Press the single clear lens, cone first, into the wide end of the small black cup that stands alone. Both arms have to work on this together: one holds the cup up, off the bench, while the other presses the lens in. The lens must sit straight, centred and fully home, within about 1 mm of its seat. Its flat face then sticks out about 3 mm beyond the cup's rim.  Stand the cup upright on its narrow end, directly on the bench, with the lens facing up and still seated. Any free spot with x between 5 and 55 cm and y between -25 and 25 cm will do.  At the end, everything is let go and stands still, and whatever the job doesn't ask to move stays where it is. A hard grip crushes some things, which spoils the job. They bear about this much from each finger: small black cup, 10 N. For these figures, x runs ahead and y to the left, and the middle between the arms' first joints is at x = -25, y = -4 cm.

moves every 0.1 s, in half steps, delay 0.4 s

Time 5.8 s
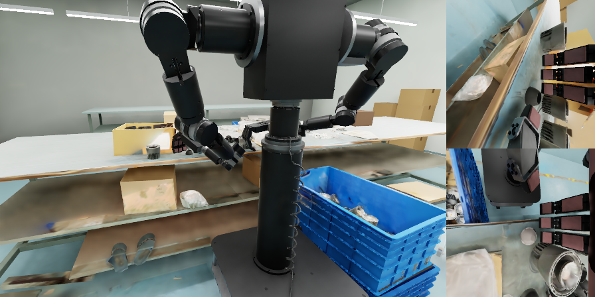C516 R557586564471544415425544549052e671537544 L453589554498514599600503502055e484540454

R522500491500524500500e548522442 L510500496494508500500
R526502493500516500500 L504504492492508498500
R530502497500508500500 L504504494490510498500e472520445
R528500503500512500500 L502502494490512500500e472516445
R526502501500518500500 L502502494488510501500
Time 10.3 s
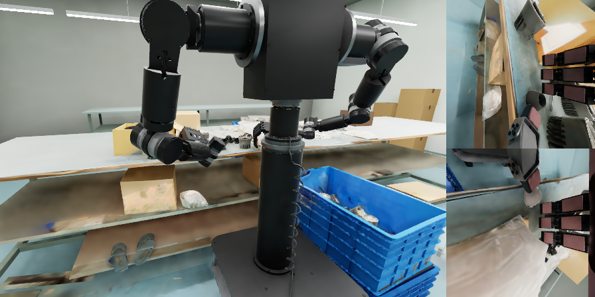C516 R566591585433551446435495576051e690534545 L457591552536547581588511455055e455546421

R500504500 L500504500
hold
R500502500 L500504500
R500504500e491508486 L500504500
R500500500 L500500500
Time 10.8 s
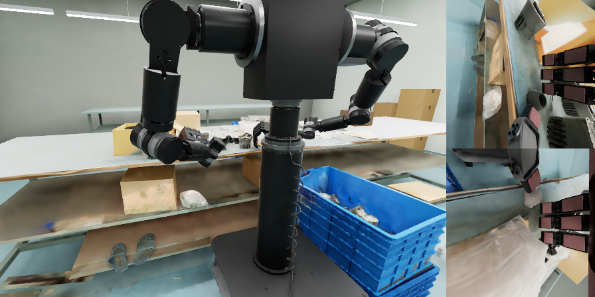C516 R566591585432551446435495576051e690535543 L457591552536547581588511455055e455546421

R500500500
hold
hold
hold
L500502500
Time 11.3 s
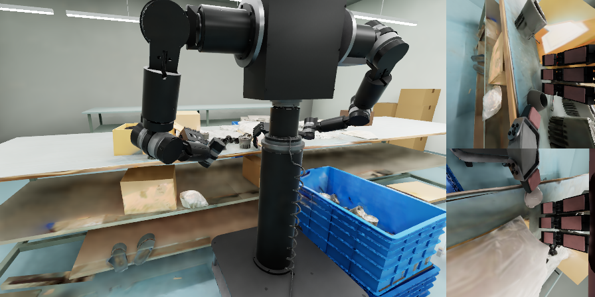C516 R566591585432551446435495576052e689536541 L457591552536547581588511455055e455546422

L500504500
L500504500
L500506500
L500500500
L500500500
hold
